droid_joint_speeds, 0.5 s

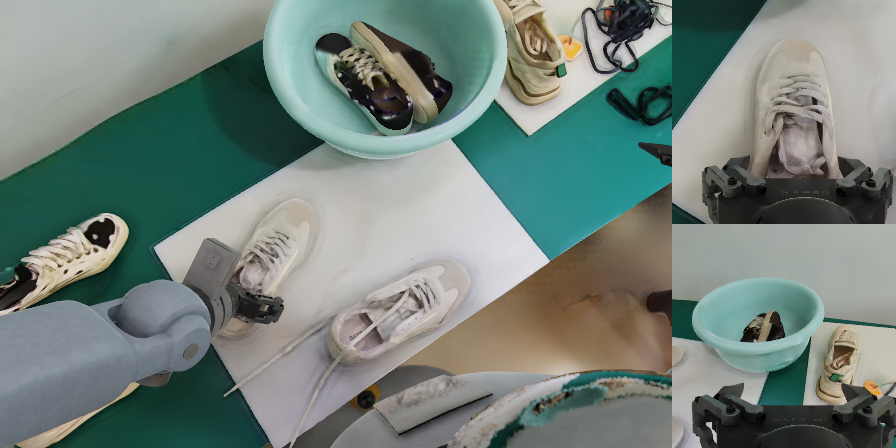R joints -128 51 108 122 50 -34 -52, 300 -436 280, 73 35 -59, 41 -91 -3, 103. L joints 131 45 -61 -124 -101 17 -22, 351 112 33, 24 -30 -92, -78 -63 0, 93. Camera 126 66 952, 28 -11 -95, -37 -93 0

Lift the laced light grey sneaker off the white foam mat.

[0.00, 0.00, 0.00, 0.00, 0.00, 0.00, 0.00, 0.00, 0.00, 0.00, 0.00, 0.00, 0.00, 0.00, -0.01, 0.63]
